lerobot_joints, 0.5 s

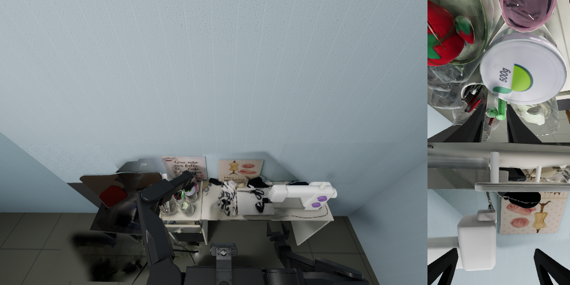R joints -7 64 68 -112 109 42 44, 335 -322 116, 99 9 -10, -9 100 0, 82. L joints 85 -27 -117 63 91 10 -74, 545 264 141, -6 27 -96, -48 -85 -21, 24. Camera -42 7 1292, 67 4 -74, 2 -100 -3
{"right_j1.pos": -6.9, "right_j2.pos": 64.1, "right_j3.pos": 67.7, "right_j4.pos": -111.5, "right_j5.pos": 109.0, "right_j6.pos": 41.9, "right_j7.pos": 43.6, "right_grip.pos": 82, "left_j1.pos": 84.7, "left_j2.pos": -27.2, "left_j3.pos": -116.6, "left_j4.pos": 63.2, "left_j5.pos": 90.8, "left_j6.pos": 9.9, "left_j7.pos": -74.2, "left_grip.pos": 24}

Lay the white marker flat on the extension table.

{"right_j1.pos": -6.9, "right_j2.pos": 64.1, "right_j3.pos": 67.7, "right_j4.pos": -111.5, "right_j5.pos": 109.0, "right_j6.pos": 41.9, "right_j7.pos": 43.6, "right_grip.pos": 83, "left_j1.pos": 83.5, "left_j2.pos": -27.6, "left_j3.pos": -116.1, "left_j4.pos": 62.3, "left_j5.pos": 89.6, "left_j6.pos": 9.8, "left_j7.pos": -74.1, "left_grip.pos": 25}
